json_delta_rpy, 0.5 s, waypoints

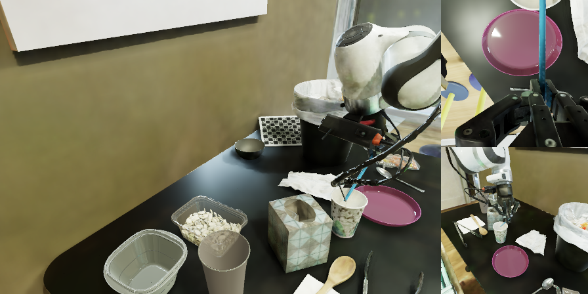R 385 -150 210, -14 -41 -90, 97 -26 -3, 7. Camera 204 600 595, 63 -63 -46, -72 -69 -5

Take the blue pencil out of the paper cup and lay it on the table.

{"arm": {"position": {"x": -24.4, "y": -15.0, "z": 23.6}, "rotation": {"roll": 6.5, "pitch": -4.6, "yaw": -5.6}, "grip": 0.00}}
